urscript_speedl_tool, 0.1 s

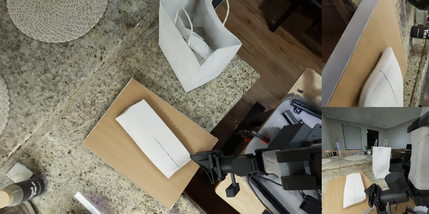R 130 983 -43, -87 48 -13, -47 -88 -10, 57. Camera 1066, 0 99 13, 100 0 0

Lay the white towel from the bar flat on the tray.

speedl(in_tool([-0.004, 0.145, -0.120, 0.04, 0.00, 0.00]), a=5)
rq_move(54)
